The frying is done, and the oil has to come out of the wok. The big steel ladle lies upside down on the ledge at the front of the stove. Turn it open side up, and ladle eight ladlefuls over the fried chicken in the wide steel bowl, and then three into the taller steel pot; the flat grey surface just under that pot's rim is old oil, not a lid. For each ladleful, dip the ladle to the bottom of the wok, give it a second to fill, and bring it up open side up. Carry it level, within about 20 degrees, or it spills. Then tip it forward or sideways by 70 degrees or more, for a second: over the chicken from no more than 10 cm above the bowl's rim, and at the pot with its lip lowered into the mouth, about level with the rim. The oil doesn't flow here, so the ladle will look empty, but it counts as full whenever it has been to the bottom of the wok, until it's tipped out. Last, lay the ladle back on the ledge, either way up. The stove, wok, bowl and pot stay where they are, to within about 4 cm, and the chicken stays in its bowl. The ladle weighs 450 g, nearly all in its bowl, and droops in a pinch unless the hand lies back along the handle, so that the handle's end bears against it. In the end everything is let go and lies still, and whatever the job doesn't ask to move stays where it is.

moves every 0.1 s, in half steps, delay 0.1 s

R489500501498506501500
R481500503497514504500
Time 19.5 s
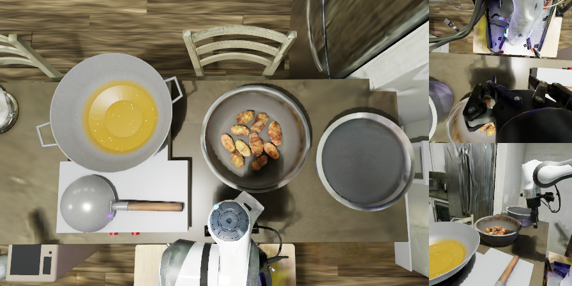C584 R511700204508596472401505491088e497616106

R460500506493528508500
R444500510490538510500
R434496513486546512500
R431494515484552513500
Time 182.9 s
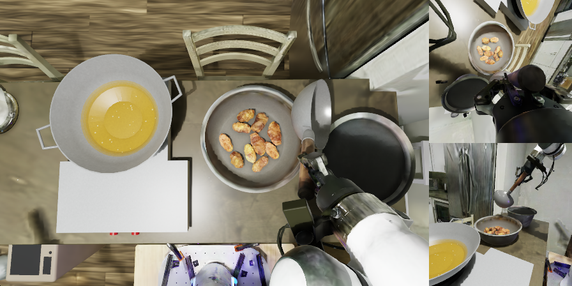C584 R543646257489587547455453576031e498612119

R426512520498488462490
R426514518500488463490
R426514518500488463490
R428516514502488462490
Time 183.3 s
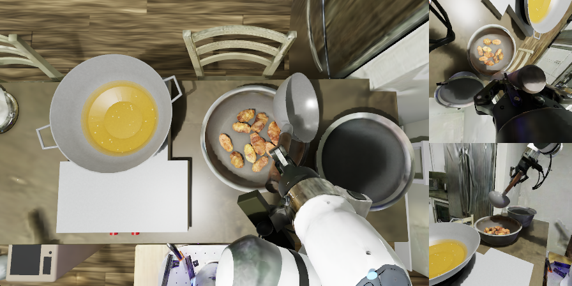C584 R530647260495590544443462572031e496612118

R429516512502486462490
R428516510504486461490
R430516509506486460490
R429518507507486459490
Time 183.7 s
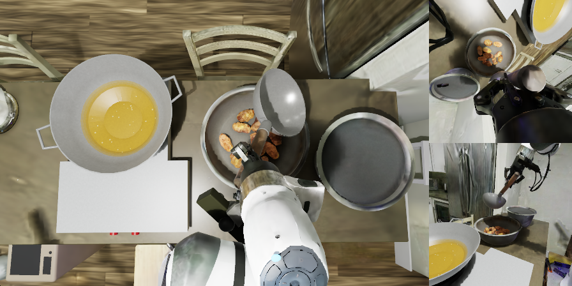C584 R514649261505591542429474565031e494613116

R428518506507484459490
R429520503508484461490
R430520502510484460490
R431520499511484462490
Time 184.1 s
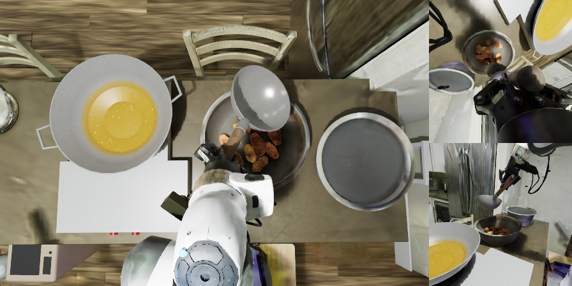C584 R502652261512590542420484558031e491614114

R433518498513484461490
R430516497513482465490
R430512497514482467490
R430508497514482472490
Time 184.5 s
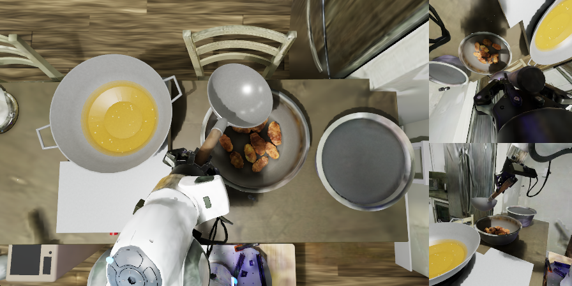C584 R487655260519587545413494548031e490615111

R430502497514482476490
R429496496514482483490
R429492496513482486490
R427492497512482489490
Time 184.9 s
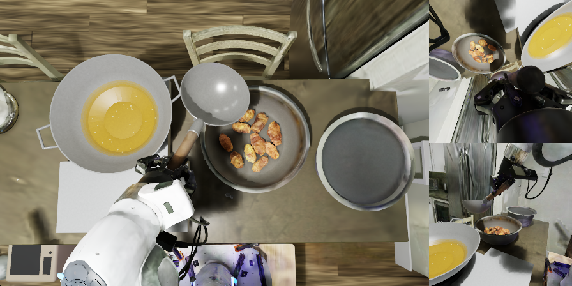C584 R472656257518586548407498537031e490616109

R425494496513480491490
R423494497511480492490
R419498494512480493490
R419502494511480494490
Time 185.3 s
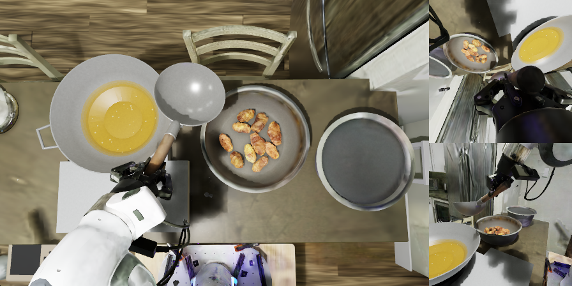C584 R460656254514585551404499529031e491616108

R419504494511480494490
R420512496511480494490
R420520496511480494490
R421526498509480495490
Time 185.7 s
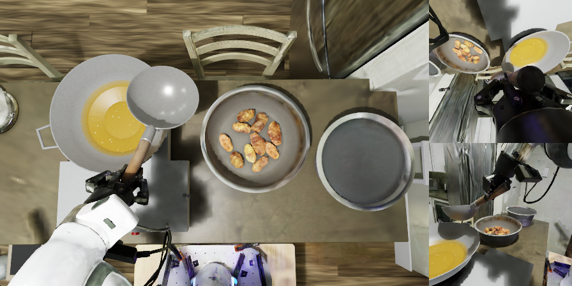C584 R444658250509585553402499518031e491616108

R422536499507480496490
R423544501507480496490
R426548502507480496490
R430558502508480498490
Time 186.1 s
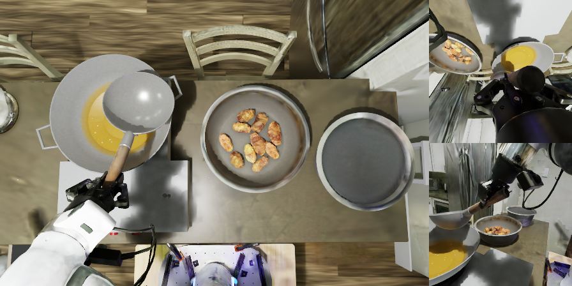C584 R432664246503585552400499508031e491615109

R437566502508480498490
R442570502508480498490
R456580503505480497490
R466584505505480497490
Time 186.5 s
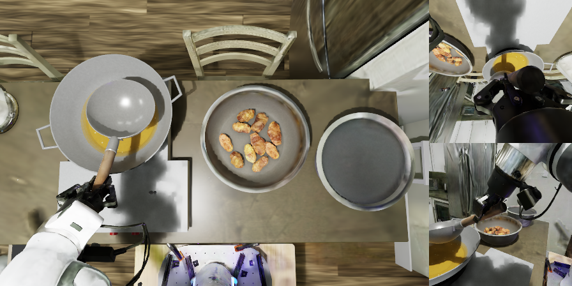C584 R423674244498586552400499499031e491615111

R476582506505480497490
R485566510508484498490
R491556509508486498490
R497546511508488498490
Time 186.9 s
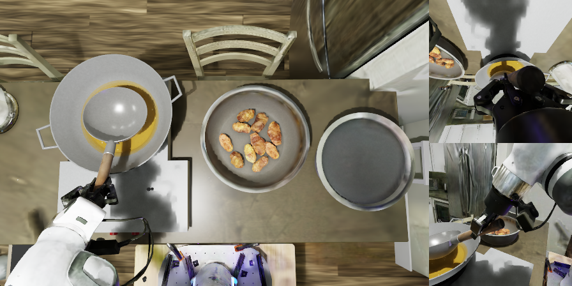C584 R420683244495586550400499493031e491614113

R499540510508490498490
R499536510509490500490
R499530510509492500490
R499522510509492500490
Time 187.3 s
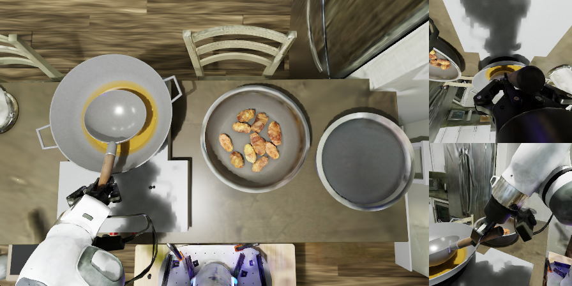C584 R419689244494586550401499490031e491613115

R499518510508494498490
R499518510508494498490
R499522510508494498490
R499526510508494498490
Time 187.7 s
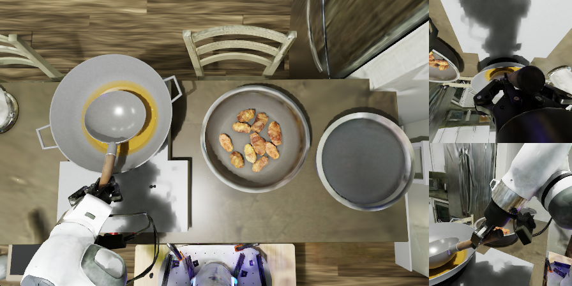C584 R419690244493586550401499489031e491613115

R500526509508494498490
R502524508507494496490
R502522508507494496490
R504522507507494496490
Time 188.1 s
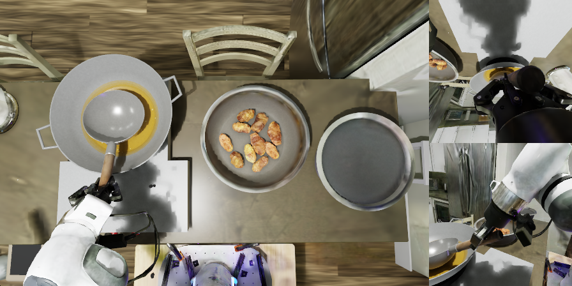C584 R419691244492586551401498488031e491613115

R504522507507496496490
R504522507504496495490
R507518508504496495490
R507514508
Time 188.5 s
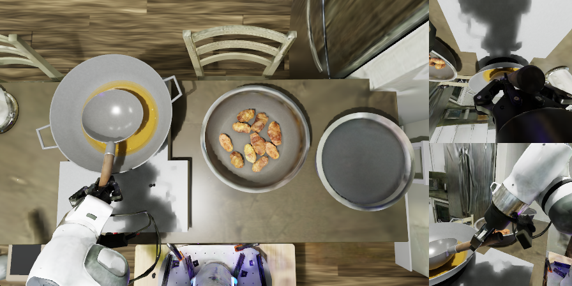C584 R418692244492585553401499486031e491613115

R508512507
R507508505
R507504505
R506502503
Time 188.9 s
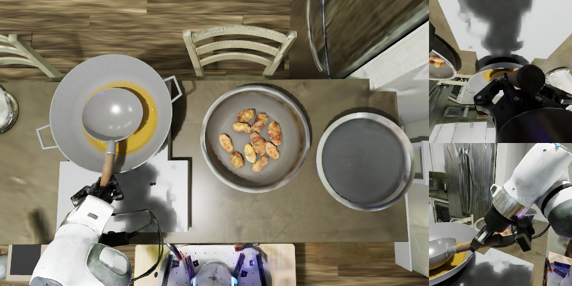C584 R419693245492584553401500485031e490613115

R504502503
hold
hold
hold
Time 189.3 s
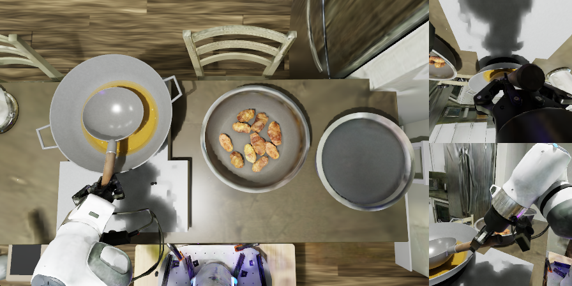C584 R419694245492584553401500486031e490613115

R502474499503506501490
R504448498505510502490
R517408502512518500490
R530374501518528499490
R547362506521530500490
R558362507525530500490
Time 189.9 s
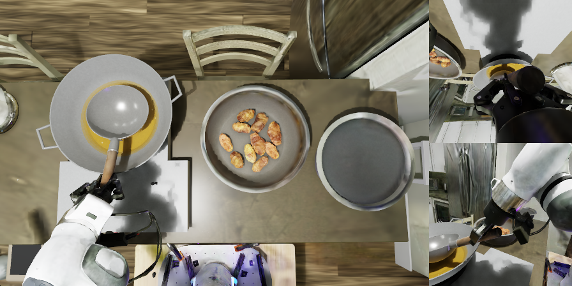C584 R423685247497583556400500495031e490614112

R571382509523528501490
R578400509522528499490
R585416510520528498490
R591426512518526499490
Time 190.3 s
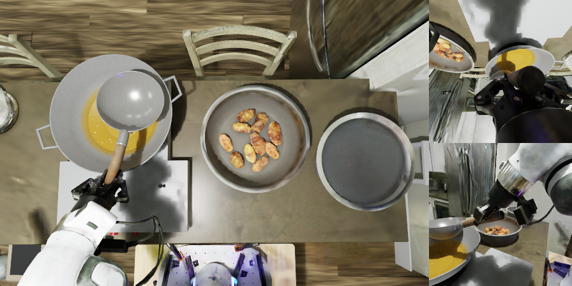C584 R435673251507578562400501509031e488617106

R591432512516524500490
R594436510514524501490
R596440509512524500490
R595444507512524500490
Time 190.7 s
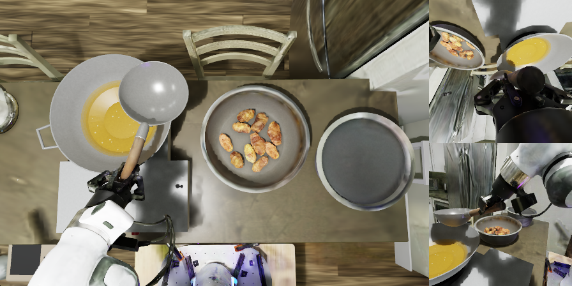C584 R447669254513576563402501519031e487618104

R596450504509524500490
R596456504509524500490
R595460503509524500490
R595464503509524500490
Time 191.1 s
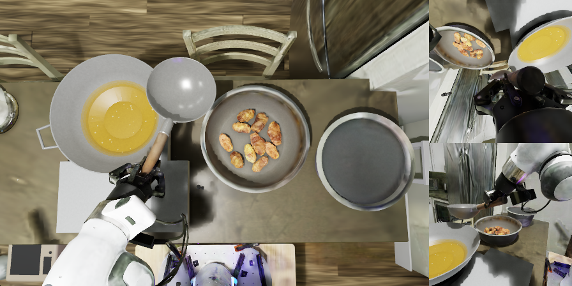C584 R461667257520576562404502529031e485619103

R595466503509526500490
R594468501509524500490
R594470501509526500490
R594470501509526500490
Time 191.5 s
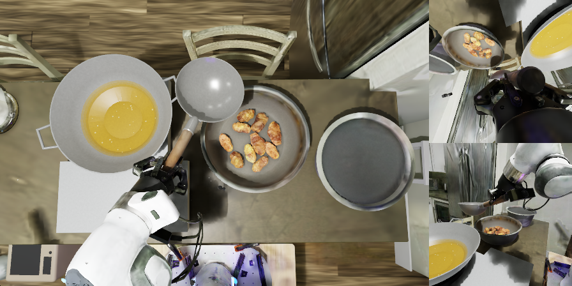C584 R476667260528576559409502541031e482619104

R591472500509526500490
R591474500509526500490
R591476500509526500490
R590478501509524500490
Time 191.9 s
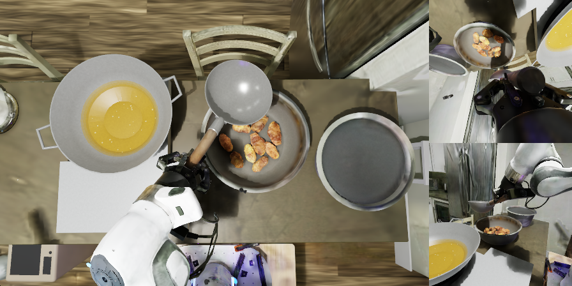C584 R491668261535576555415502552031e480618106

R590480501509524500490
R591482503509526500490
R587482505509524500490
R587484505508524498490
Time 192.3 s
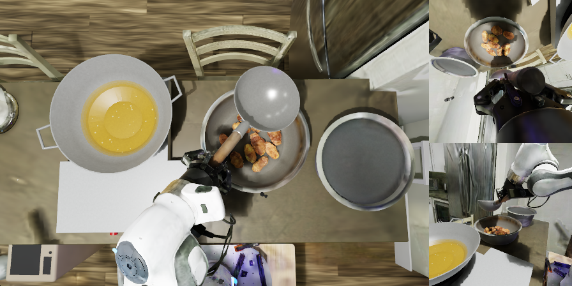C584 R508670261543576549423502564031e477618109

R587484505508524498490
R584484504511524499490
R586484503511526499490
R586482503511526499490
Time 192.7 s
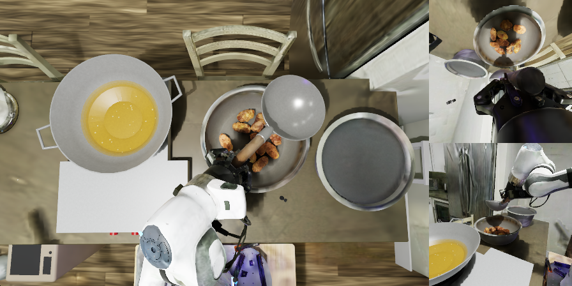C584 R520673260549576543431503573031e476617113

R584482504511524499490
R583482502511524499490
R585482501512524498490
R585482501511524496490
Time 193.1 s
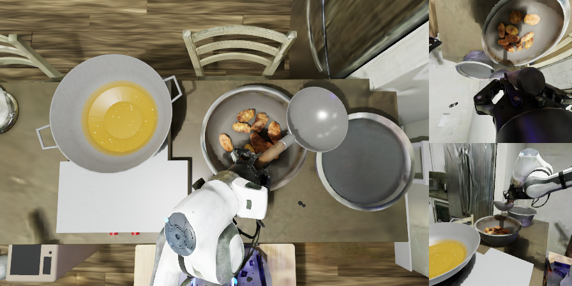C584 R536676257555576535443503582031e475616118

R586482498511526496490
R585484497512526498490
R582482496512526498490
R581482494514524501490
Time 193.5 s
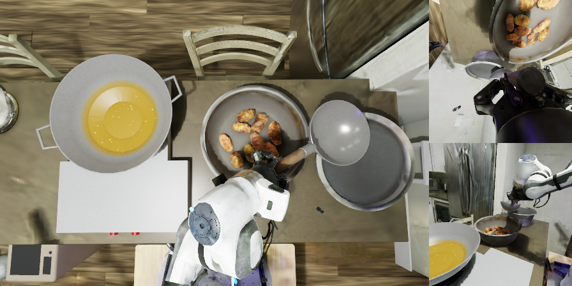C584 R549679254559576528454502589031e475615122

R583482489516524505490
R582482487519524506490
R578472484524522514490
R573462483530520522490
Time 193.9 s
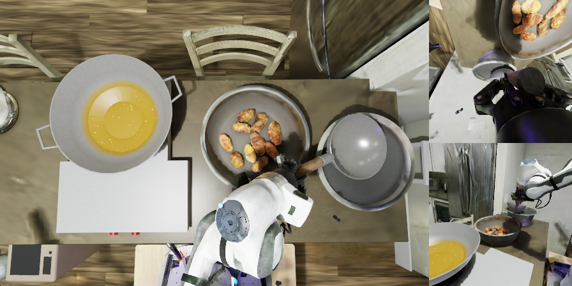C584 R563682249558578524468495595030e477613125

R558446482536516533490
R546432484537508539490
R532418487537502543490
R525410491537496543490
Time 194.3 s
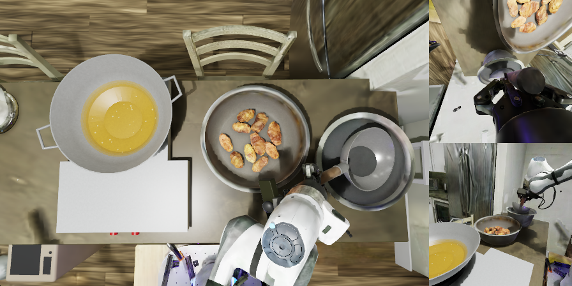C584 R573678244546583530479477595030e481613123

R519408489537494543490
R516408484536494544490
R517412481535492547490
R517414481536492549490
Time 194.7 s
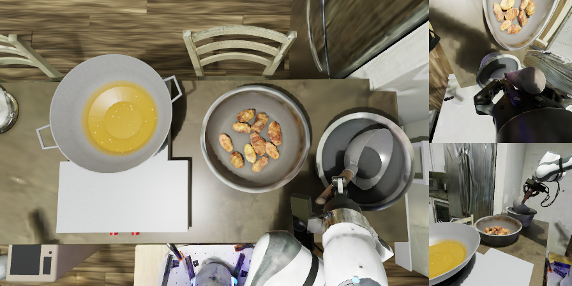C584 R581669239525586545489456589030e488613118

R521416484538492548490
R522418486538492548490
R526424488538490548490
R527430492537490546490
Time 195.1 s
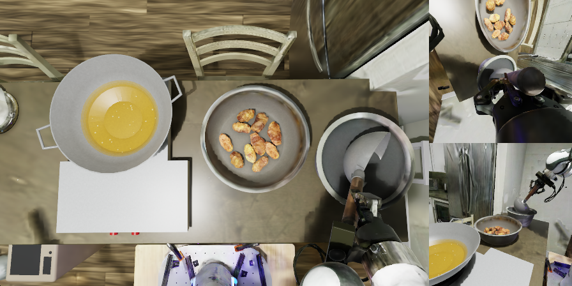C584 R587663233507582557499443582030e493613115

R519440506530490534490
R517446511525492529490
R513448516523492526490
R509450516523492526490
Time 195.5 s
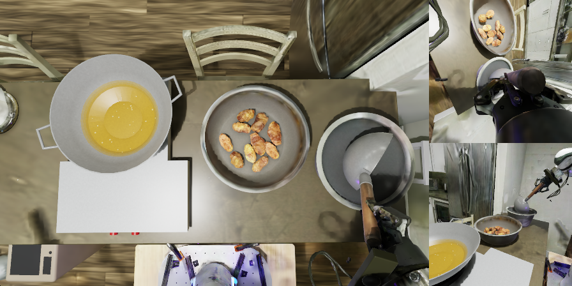C584 R593660229493575566510435575030e499613115

R508452514521492522490
R503452514520492519490
R500454516520492516490
R498454517519492514490
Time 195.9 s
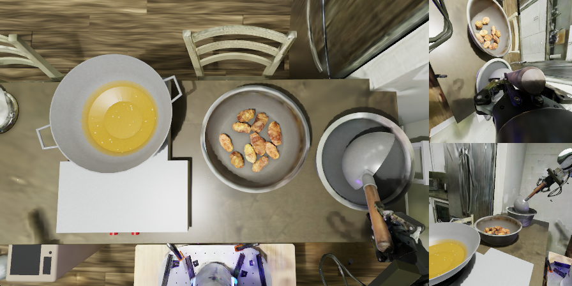C584 R596659228488571569515432572030e502613117

R498454517519492514490
R498454517520492516490
R496454518519492514490
R493456520517492511490
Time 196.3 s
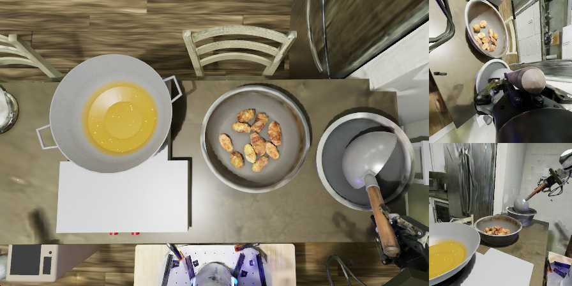C584 R598659226484567572519430569030e504613118

R487456523514492508490
R484456525513492507490
R482456526512492505490
R481456524514492504490
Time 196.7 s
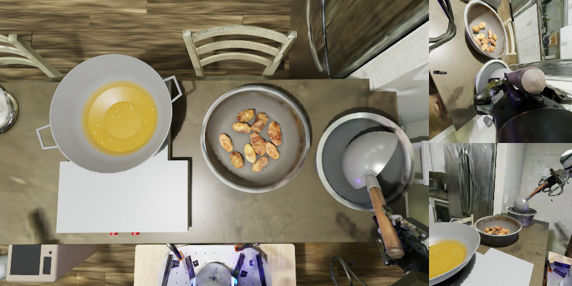C584 R598657227482566573519429568030e505612119

R486462519511494503490
R490476510508496502490
R495488503
R497498499
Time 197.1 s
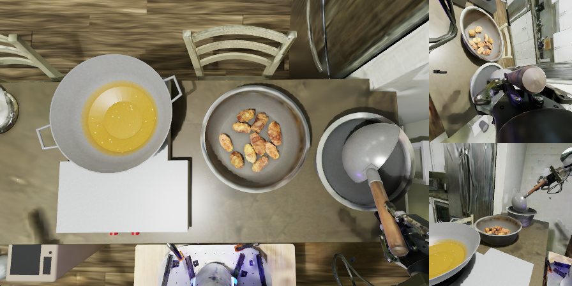C584 R596653229480563575518427566030e505613119

hold
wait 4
R486492508497498495490
R475484516494494489490
R456470531489490481490
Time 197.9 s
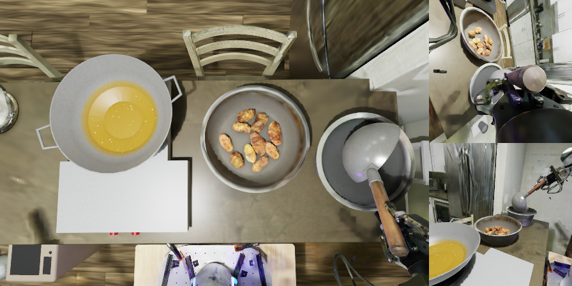C584 R594652231479563574515427566030e505613118

R445462542486488474490
R436460546484488470490
R436462549482490467490
R439468547483492466490
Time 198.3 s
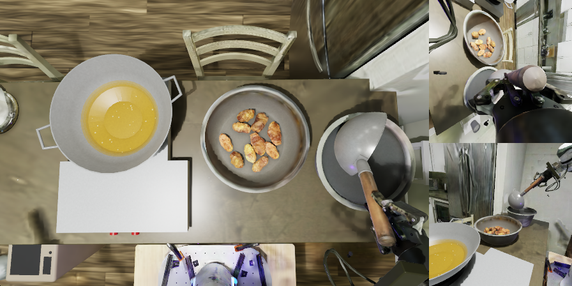C584 R584647237479570569500430571030e503613118

R441476546485492465490
R440480544487494464490
R441486542487494464490
R436494542489494463490
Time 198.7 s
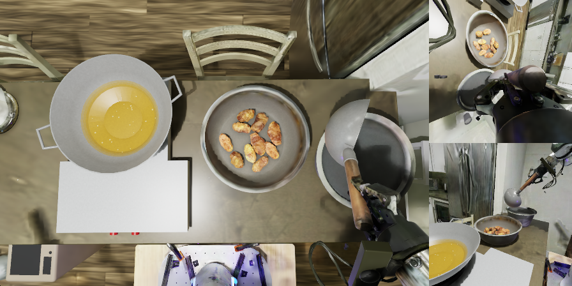C584 R570643246486578561481437576030e499613117

R433502539489494463490
R432506538491494464490
R430510534493492463490
R431512531493492463490
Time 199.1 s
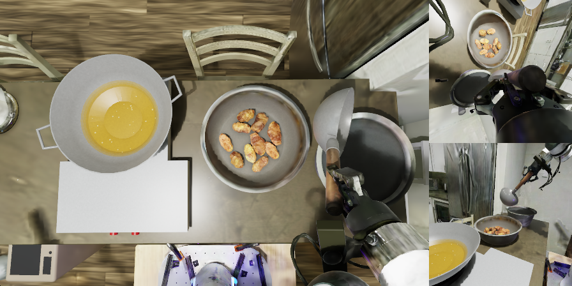C584 R559642251492582557468444577030e497613116

R430514530495492462490
R429516528497492461490
R429516528498492460490
R431518524499492462490
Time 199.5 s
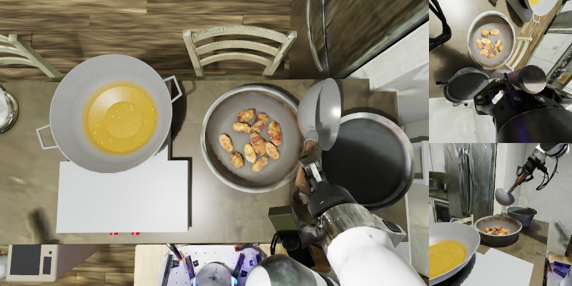C584 R545644256500585553453453575030e493613114

R429518521499492462490
R430520518501492461490
R430520518503490460490
R432522517505490459490
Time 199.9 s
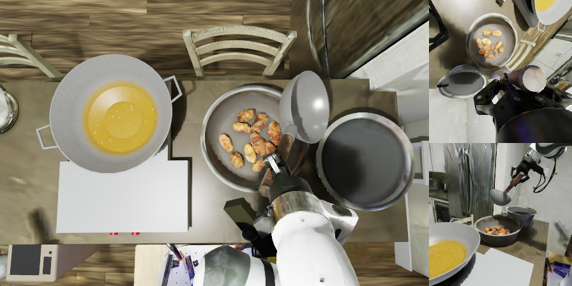C584 R531647259509585552441462572030e490615111

R431522515505490459490
R432522513506490460490
R431524511507488459490
R431524508509488458490
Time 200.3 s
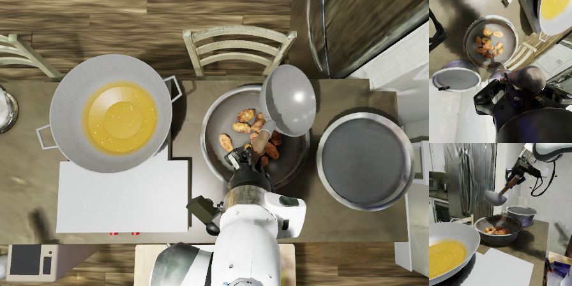C584 R516650260517583552430473566031e486616108

R433526507511488458490
R432528505511488458490
R431528504513486457490
R433528503514486458490
